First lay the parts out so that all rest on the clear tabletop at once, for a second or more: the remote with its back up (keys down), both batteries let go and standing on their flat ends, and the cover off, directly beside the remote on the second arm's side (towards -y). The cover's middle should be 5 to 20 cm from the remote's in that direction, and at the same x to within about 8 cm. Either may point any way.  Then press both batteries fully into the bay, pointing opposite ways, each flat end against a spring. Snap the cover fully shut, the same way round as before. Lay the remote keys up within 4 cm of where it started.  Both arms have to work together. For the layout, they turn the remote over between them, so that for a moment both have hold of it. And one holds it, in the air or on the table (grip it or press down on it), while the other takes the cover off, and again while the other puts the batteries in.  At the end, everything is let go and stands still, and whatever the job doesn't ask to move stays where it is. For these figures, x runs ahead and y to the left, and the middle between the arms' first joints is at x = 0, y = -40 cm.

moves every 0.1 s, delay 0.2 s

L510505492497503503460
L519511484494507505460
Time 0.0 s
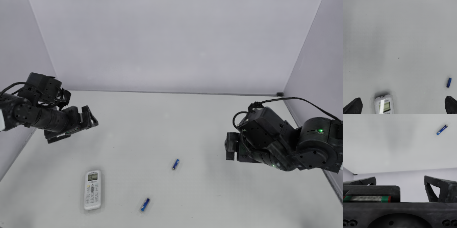C541 R551613355492569572400492497095 L433623378527579555592461510095

L529516476491510508463
L531518474489511510487
L525514478491508509492
L524511479491507509500
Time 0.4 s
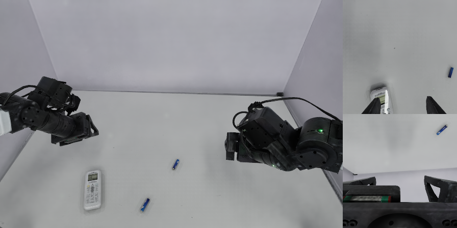C541 R551613355492569572400492497095 L440627372528583547594466504048

L524511479491507510500
L523510481492507509500
L524512479491508510500
L524513477491507510500
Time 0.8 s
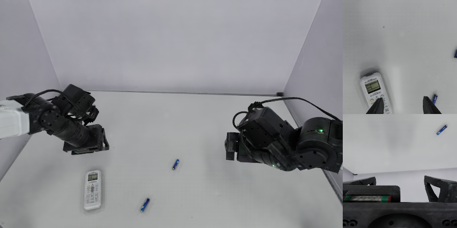C541 R551613355492569572400492497095 L450633365525590535597475495044

L523510479492507509500
L525512478492507509500
L524513477491507510500
L522511479492507510500
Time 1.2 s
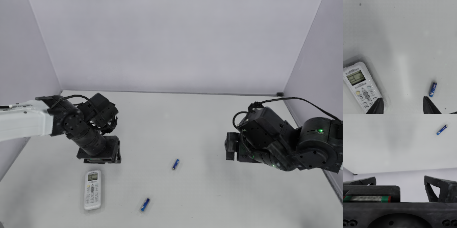C541 R551613355492569572400492497095 L459638357520595523597482486044

L524513477491508510500
L523515476490508511500
L521514478491507510500
L521517477490508510500
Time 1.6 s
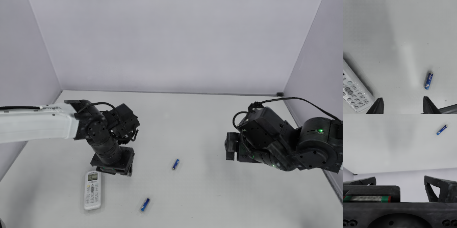C541 R551613355492569572400492497095 L467643350514598512597490477044

L517518478490507509500
L516517480490507508500
L512513483492505507500
L509511485493505506500
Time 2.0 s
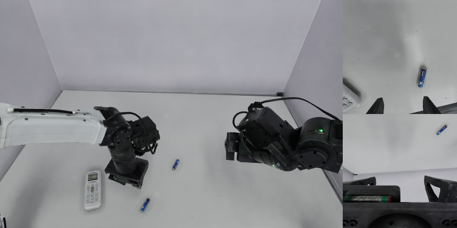C541 R551613355492569572400492497095 L474650344505600503595496469044

L507508488494504505500
L506507489494504504500
L505507490494504504500
L503506491495504504500
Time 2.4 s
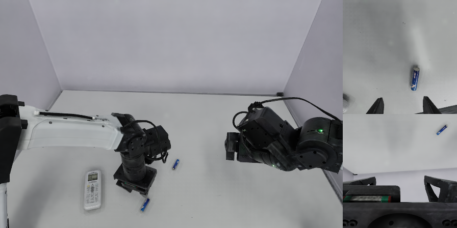C541 R551613355492569572400492497095 L478655341500600498594499465044

L503505491495504504500
L503505491495504503500
L503505491495504503500
L502503492496504503500
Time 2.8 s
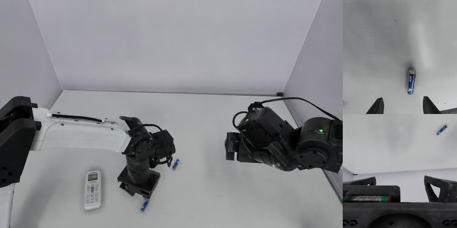C541 R551613355492569572400492497095 L480658339498600495593500463044

L501501493497503503500
L500498494497503502500
L499498495497502502500
L498498496497502502500
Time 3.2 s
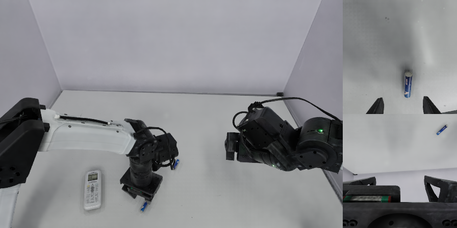C541 R551613355492569572400492497095 L481659338496600493592501461044

L498498496498502502500
L498498496498502502500
L498499497
L499499498
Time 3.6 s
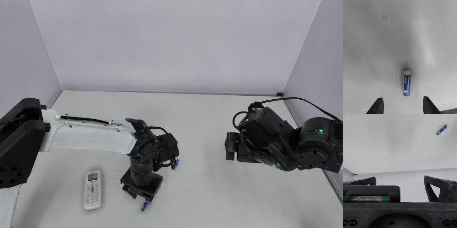C541 R551613355492569572400492497095 L481659338496600492592501460044

hold
hold
hold
hold
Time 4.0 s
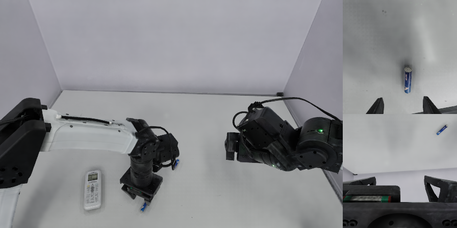C541 R551613355492569572400492497095 L480659337494599491591502459044

hold
L504507502494500502500
L506513503488500505500
L505513503488500505500
L499515501490500505500
L493511499492499504500
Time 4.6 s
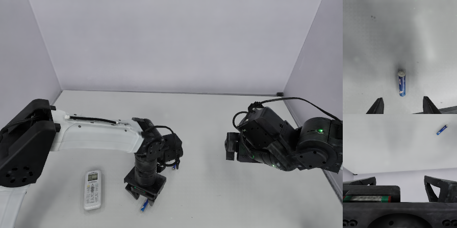C541 R551613355492569572400492497095 L484661338493599486591501458044

L496507500494499502500
L498505501496499501500
L496507501497499501500
L496507502
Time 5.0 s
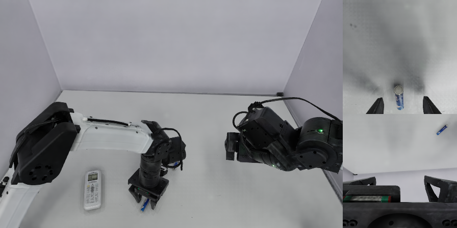C541 R551613355492569572400492497095 L484665337489597479591501457044

L496508502
L496511503
L497511503
L497510503
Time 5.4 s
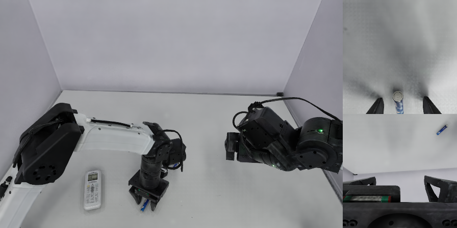C541 R551613355492569572400492497095 L483666337488597478590501457044

L497510503
L497510503
L497510503
L497510503
L496510503
L496510502
L496509502
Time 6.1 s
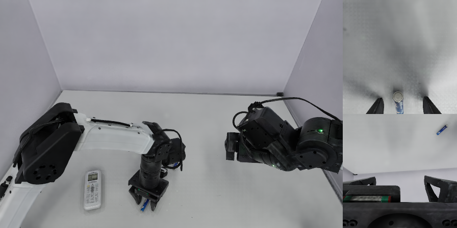C541 R551613355492569572400492497095 L483666337489597476591500458044

L496509502
L496509502
L496510502
L496509502
L496509502
L499505500
L501501499500501500500
L501501499500501500462
L501502499500501500462
L502502499500500499476
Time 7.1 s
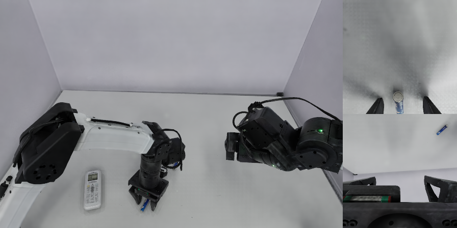C541 R551613355492569572400492497095 L483666337489596476591500458037

L502502499
L501502499
L501501499
L501495499
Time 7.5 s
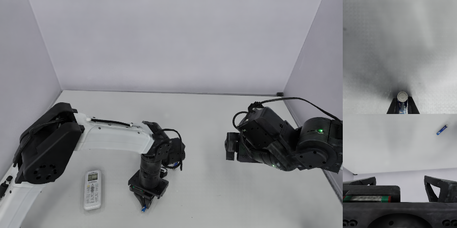C541 R551613355492569572400492497095 L483666337489596476591500458009

L501488499
L501472500
L501456500
L501446501505500498500
L498440499509499497500
L493444498516498495500
L493446498522498492500
L492453499526496491500
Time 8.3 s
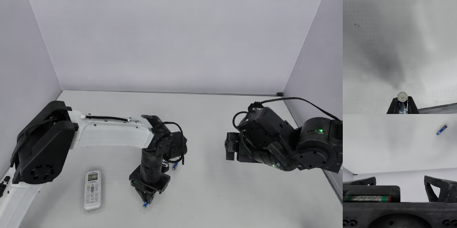C541 R551613355492569572400492497095 L485659338491597479591499458009

L496459503528495489500
L497465507529494488500
L497468509530494488500
L495469509531493487500
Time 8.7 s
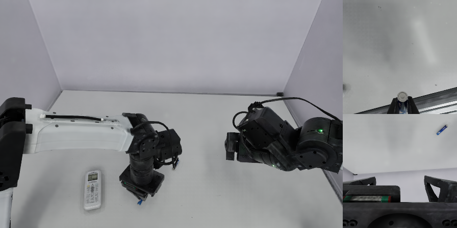C541 R551613355492569572400492497095 L482650335496600498590502457009

L494469509532493486500
L492471509532493485500
L492473510532493484500
L493476511532492483500
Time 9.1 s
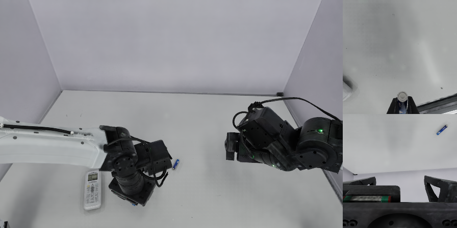C541 R551613355492569572400492497095 L478647333503598521591506459009

L494479511533492483500
L496482511533492482500
L498483512533492481500
L500484513533492480500
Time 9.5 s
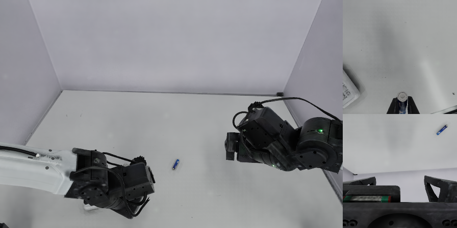C541 R551613355492569572400492497095 L473647332510589545592509461009

L503484514533492479500
L506484514533492478500
L508484514533492478500
L510480513525492480500
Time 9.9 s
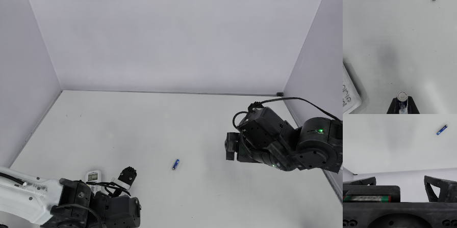C541 R551613355492569572400492497095 L469651332516574565592512464009

L510482512524492482500
L509481510522493482500
L506484508522494483500
L504486507521494485500
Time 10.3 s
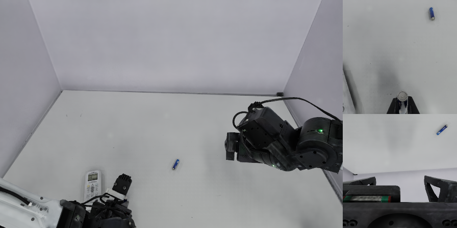C541 R551613355492569572400492497095 L470653334522557579594510467009

L505484507521494484500
L506483506521495485500
L505483505519495486500
L506480505515495488500
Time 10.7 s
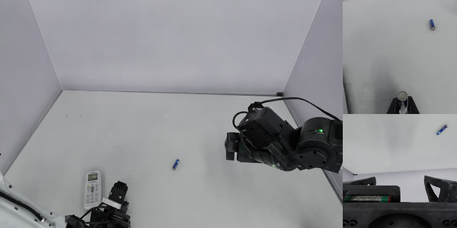C541 R551613355492569572400492497095 L469655334524542587595508470009

L507477504511495489500
L506476503508496490500
L504479503507497493500
L503482502506497495500
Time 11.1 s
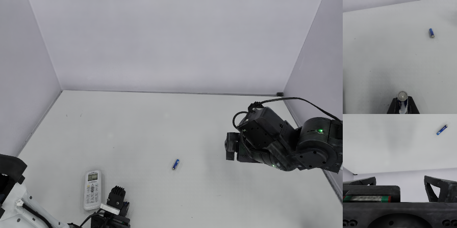C541 R551613355492569572400492497095 L470655335525532591596505472009

L501484502505497496500
L501486502504497496500
L502488501503498497500
L503490501502499497500
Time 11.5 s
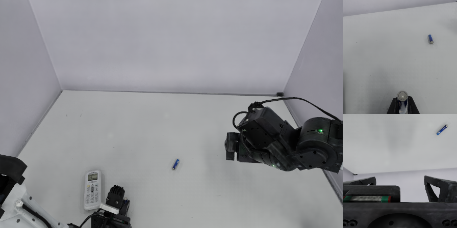C541 R551613355492569572400492497095 L470653335525528593596503473009

L503493500
L503496500
L503499499
L503500499
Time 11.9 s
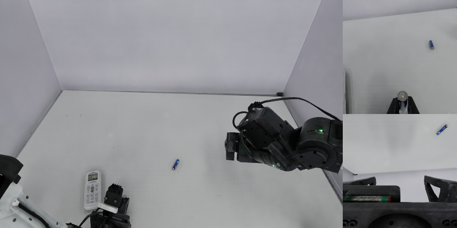C541 R551613355492569572400492497095 L470651336524525594597502475009

L502501499
hold
L499502500
hold
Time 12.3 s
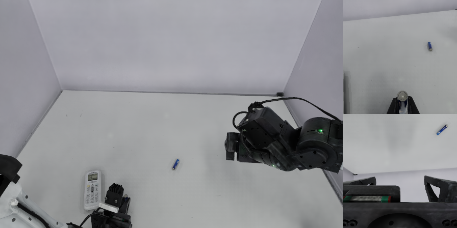C541 R551613355492569572400492497095 L471650336524525594597501474009

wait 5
L499510500
L499517500
L498522500
L496520500
L497516500
L499513500
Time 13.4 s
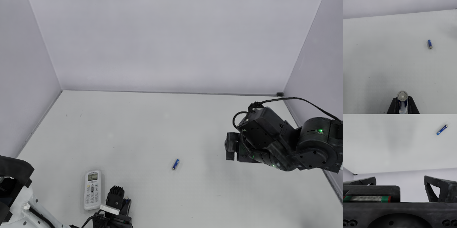C541 R551613355492569572400492497095 L471653336524525594597501475009

L498515500
L497514501
L497513501
L497512501
